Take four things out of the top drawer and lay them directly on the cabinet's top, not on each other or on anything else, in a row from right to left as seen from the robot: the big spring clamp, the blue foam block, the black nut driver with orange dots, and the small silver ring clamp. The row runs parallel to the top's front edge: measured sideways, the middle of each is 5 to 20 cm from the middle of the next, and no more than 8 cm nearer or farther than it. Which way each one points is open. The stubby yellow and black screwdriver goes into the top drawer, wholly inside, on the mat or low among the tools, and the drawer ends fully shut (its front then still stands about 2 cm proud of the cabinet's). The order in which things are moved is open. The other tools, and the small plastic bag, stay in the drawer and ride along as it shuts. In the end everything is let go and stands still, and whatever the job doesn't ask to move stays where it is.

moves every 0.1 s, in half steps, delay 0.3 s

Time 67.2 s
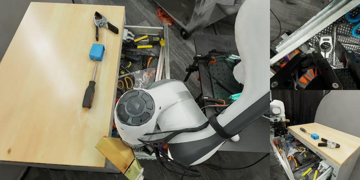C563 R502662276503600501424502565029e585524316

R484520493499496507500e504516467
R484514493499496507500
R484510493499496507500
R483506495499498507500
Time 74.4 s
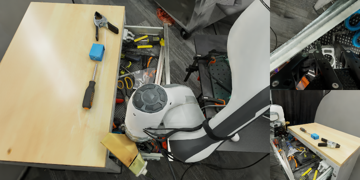C563 R498666277491599492423498564025e586524315

R540334519494502497490
R509358517494490497490
R476382513494480497490
R446424506496474499490
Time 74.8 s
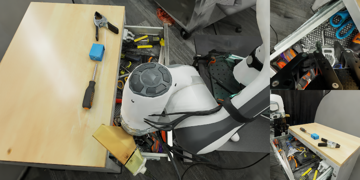C563 R497647277490599492423498564025e592517320

R422458500497470500490
R411484494499468499490
R432500487497474497490
R428508477496474496490
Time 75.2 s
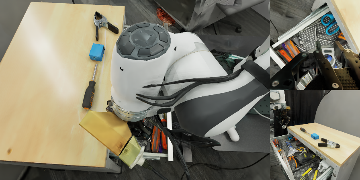C563 R493630280491599490419499559025e596513327

R422508474494472497490
R408502471491470497490
R429498475491476497490
R423500475491476497490
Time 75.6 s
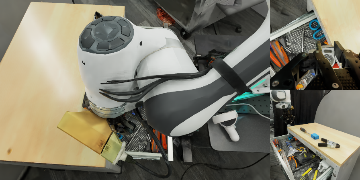C563 R481630281493599491412498547025e589518323

R422500474491474497490
R419500471491472497490
R426500473491474497490
R442512474490480499490
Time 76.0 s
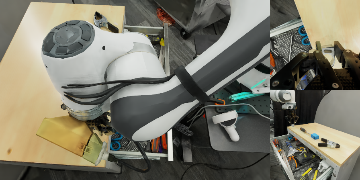C563 R471631280494599491408498539025e582524321

R457518475490486499490
R471522475490488499490
R479518476490490499490
R486508478489492497490
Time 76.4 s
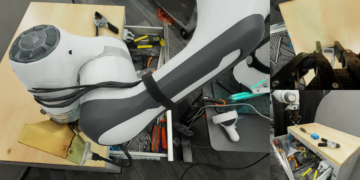C563 R461633279495599491405498530025e574532319

R490502479489494497490
R493500482489494497490
R497502483490494499490
R497502483490494499490
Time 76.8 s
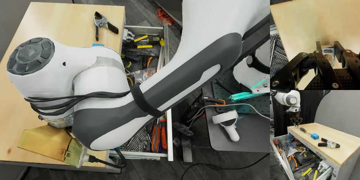C563 R459638279496600492404498528025e572536318

R498502482489494500490
R497498483489496500490
R497500483489496500490
R497500483489496500516
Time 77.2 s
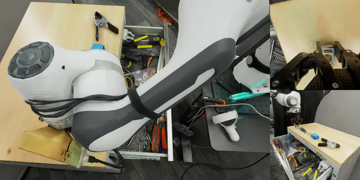C563 R459639279496600492404499528025e571537318

R497500483489496500516
R497500483489496500516
R497498483489496500510
R494494486490496502500
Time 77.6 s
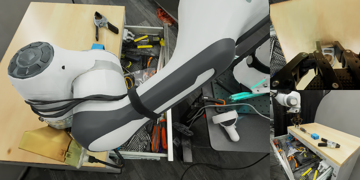C563 R459640279496600492404499528029e571537318

R493492490493496501500
R494492494
R497496497
hold
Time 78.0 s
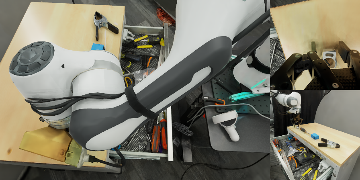C563 R459640277497599488404501526042e570537318

hold
hold
hold
hold
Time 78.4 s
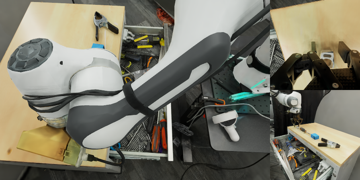C563 R458639277497599486403500525042e570537319

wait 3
R513464504501500501460
R524430507503500500460
R554434516504498501461
R585448527506496500470
R614472538508496497480
R601488537508496497488
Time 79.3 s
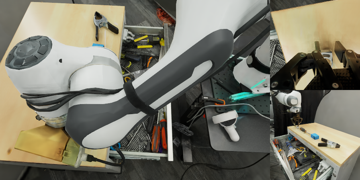C563 R458635276495599485403499525020e572535319

R607498540508496500500
R609502543508494500500
R618504545508494500500
R601498540507494501500
